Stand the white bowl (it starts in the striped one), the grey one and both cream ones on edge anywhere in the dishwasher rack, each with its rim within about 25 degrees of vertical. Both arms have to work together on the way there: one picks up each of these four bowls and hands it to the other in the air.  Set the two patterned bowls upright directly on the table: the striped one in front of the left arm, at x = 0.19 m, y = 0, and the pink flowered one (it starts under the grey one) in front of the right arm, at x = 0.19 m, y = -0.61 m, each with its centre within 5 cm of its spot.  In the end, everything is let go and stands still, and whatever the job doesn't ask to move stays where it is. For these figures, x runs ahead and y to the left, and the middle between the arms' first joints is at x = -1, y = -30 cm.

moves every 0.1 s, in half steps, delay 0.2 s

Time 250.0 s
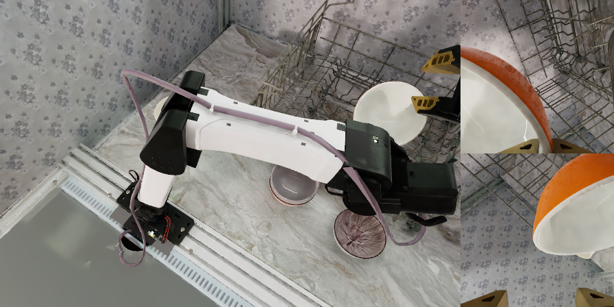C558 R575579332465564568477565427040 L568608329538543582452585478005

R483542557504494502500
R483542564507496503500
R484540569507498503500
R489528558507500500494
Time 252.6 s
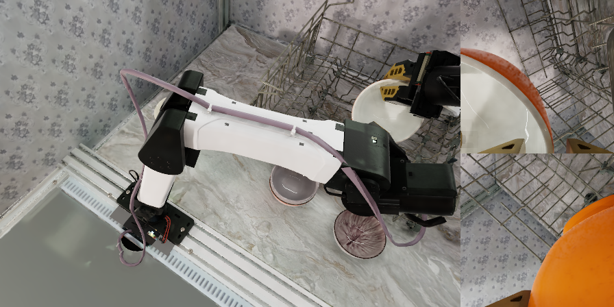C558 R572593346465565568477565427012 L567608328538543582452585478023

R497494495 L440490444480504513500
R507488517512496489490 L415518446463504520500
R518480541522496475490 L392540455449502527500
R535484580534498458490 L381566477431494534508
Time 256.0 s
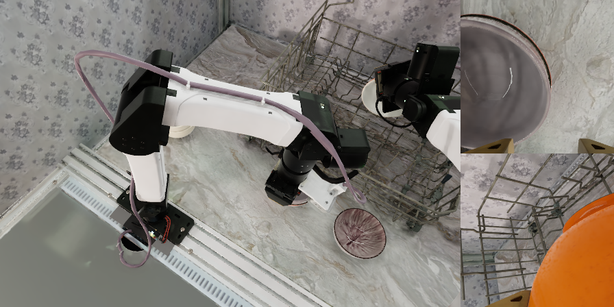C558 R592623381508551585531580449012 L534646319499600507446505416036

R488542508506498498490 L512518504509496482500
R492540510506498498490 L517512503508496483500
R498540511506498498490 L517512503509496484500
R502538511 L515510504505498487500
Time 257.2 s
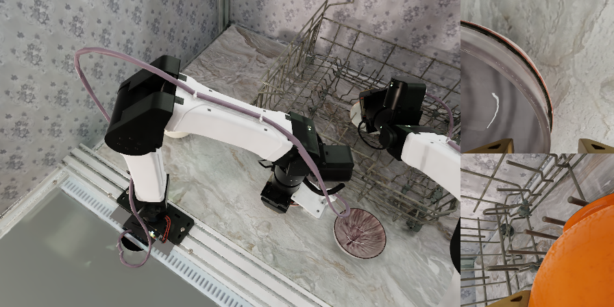C558 R592642382509549586533580451012 L534656320504600509447510416036

R503504498 L506500498
R503506498 L504500499
R503504498
R502504499
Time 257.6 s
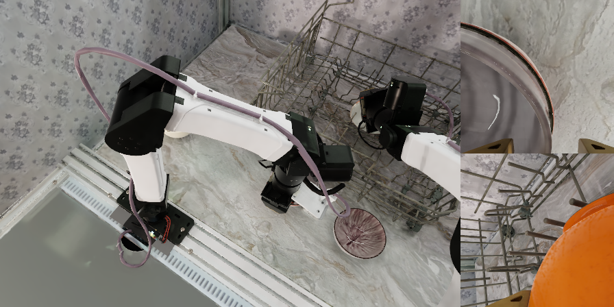C558 R592642383510549587533581451012 L535656320504599509447510416036

hold
hold
hold
R502500499498500501514 L499500498500500500463
R502500499498500501510 L499500498500500500463
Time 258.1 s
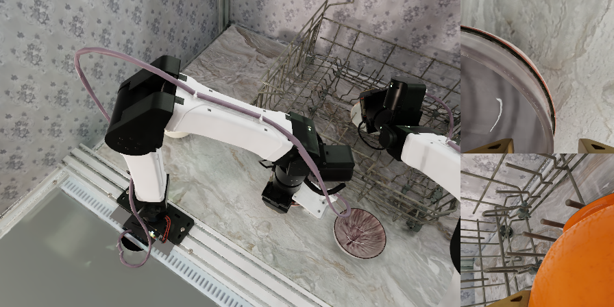C558 R593642382510549586533580450012 L535656320505599509446510416036

R500500500498498501507 L499500498500500500484
R499512496494500502500 L496500501
R498510494494498502500 L496500501
R497510495494498502500 L496500501
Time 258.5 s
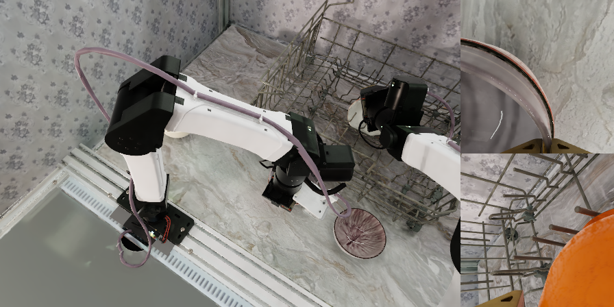C558 R593641383510547588533581452021 L536656320506599509446510416003

R497510495494498502500 L496500501
R493496483 L481490493
R492478474497498502500 L467478486502498506498
R487466456494498502500 L461464485502496503498
R485452438489498502500 L459450479501494502498
R477408434494500506500 L461426481502492496498
R470370438501500509500 L466410482503492493498
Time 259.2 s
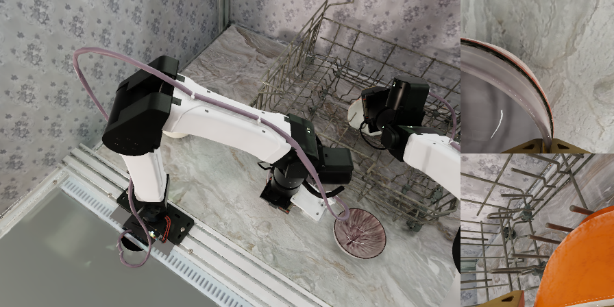C558 R593641382510548587533581451021 L534656318504600509446510417003

R467350433501502512500 L467394484508496490498
R461344428497504514500 L472382487512500485498
R450342418494504516505 L474370486520508472498
R443352405490504517505 L474362486526512463498
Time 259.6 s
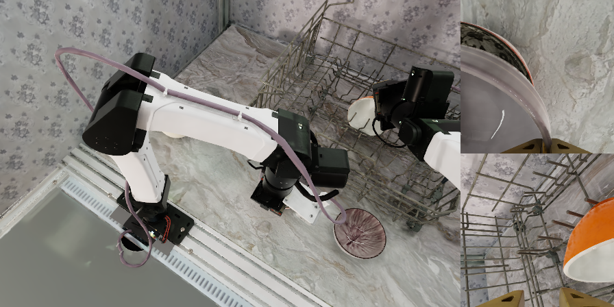C558 R592625373510551586531580449021 L528647314503600509446509417003

R438366390484502516506 L486354490537516448498
R434380381481500515500 L502348496545516438498
R432392370480498513500 L533352516554506430498
R430400364479498512500 L561356534559496426498
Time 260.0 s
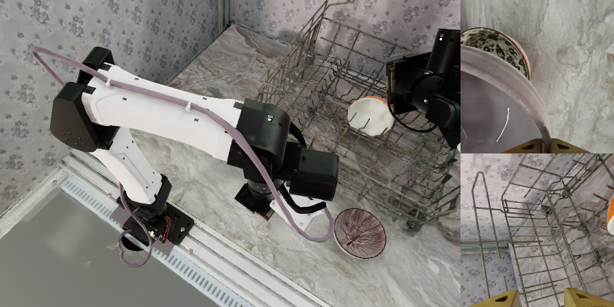C558 R583601362506552585527581448027 L523631307519597517438525425003

R424406356480494509505 L592368561566480429498
R423410350480492509505 L615376577568468430498
R415428352477488513506 L632396585565460435498
R411444357477488516500 L636412587562456439498
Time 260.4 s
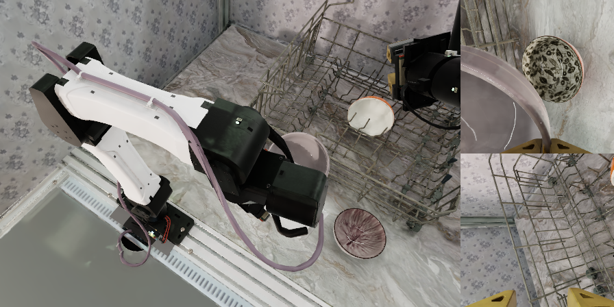C558 R572585349500557582526580445030 L526618308539585535441553438003

R413482392472488523500 L617422585552458445498
R416516429467490527500 L597424577544464451498
R434548474466496528500 L565422553531476457498
R437564504466498528500 L542420534522484461498
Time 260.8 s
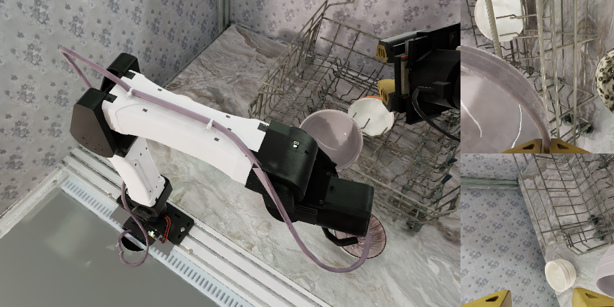C558 R555570329485560579525579444035 L544616319542563565460577451003

R455550504476498521500 L527422523518488466498
R469528494484498516500 L522426519515490468498
R479512487491498511500 L521432517513490472498
R483510485493498507500 L521436517513492472498
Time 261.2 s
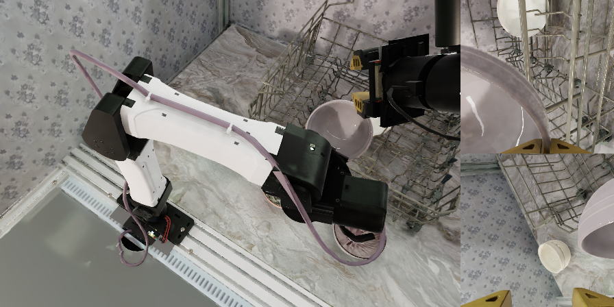C558 R548576331479567571517574435035 L548614322542556571467582454003

R484508487494498506500 L518444517512492475498
R484510487494496506500 L508460516510492483498
R489508488494498506500 L502474513508494490498
R495502489 L499482510506496494498
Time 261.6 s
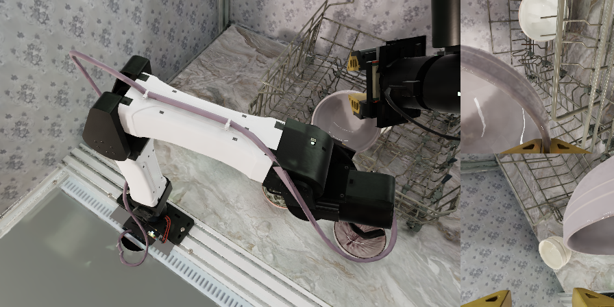C558 R547577330478568570516573434036 L551609323546551573475586455003

R499492491 L499492506
R502492492
R503492493
R503492493
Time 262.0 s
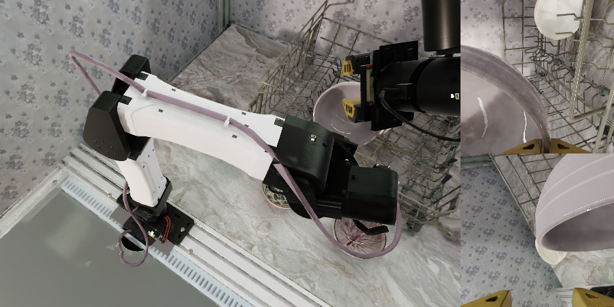C558 R546579330476569568515572432036 L551606324546547576480588458003

R503492493
R504494495
R502496496
hold
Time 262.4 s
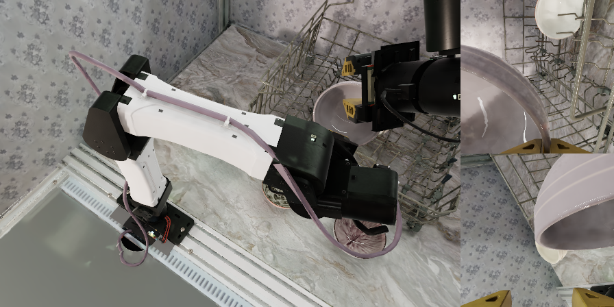C558 R546578329476569568514572432036 L551606324546547576480588458003

hold
hold
R499504503
R499504503
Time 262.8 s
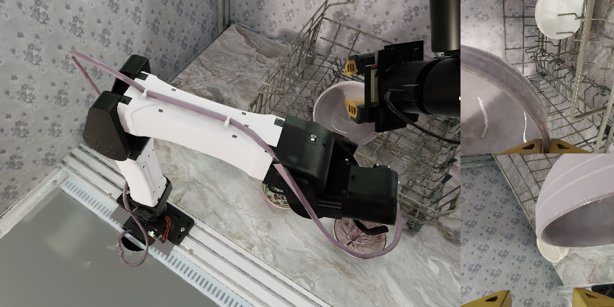C558 R546577329475569568514572433036 L551606324546547576480588458003

R499502503
R499504503
R499502503
R499502503
R510510515503502493500
R519516528506504491500
R521534549507506486500
R520534566513506484500
R519526574518506488500
R516522578518506490500
